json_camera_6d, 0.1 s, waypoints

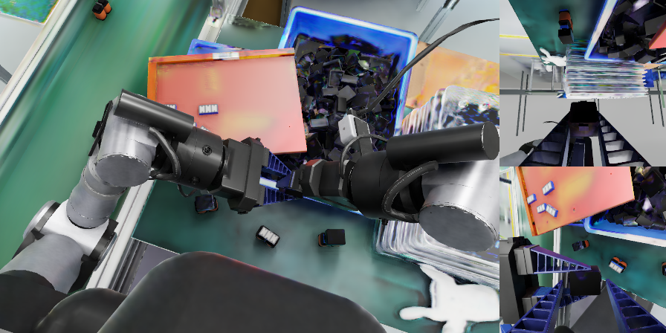R 76 38 581, -53 0 85, 81 29 51, 61. L 71 37 589, 81 28 51, 12 -94 32, 33. Camera 835, 0 -32 -95
{"right": {"position": [0.076, 0.038, 0.581], "rotation": [0.242, -0.958, 0.155, 0.812, 0.288, 0.509], "gripper": 0.061}, "left": {"position": [0.071, 0.037, 0.589], "rotation": [-0.567, 0.200, 0.799, 0.124, -0.938, 0.323], "gripper": 0.033}}

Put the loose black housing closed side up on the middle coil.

{"right": {"position": [0.076, 0.038, 0.581], "rotation": [0.243, -0.958, 0.155, 0.815, 0.288, 0.503], "gripper": 0.062}, "left": {"position": [0.073, 0.038, 0.586], "rotation": [-0.565, 0.195, 0.802, 0.130, -0.939, 0.320], "gripper": 0.021}}
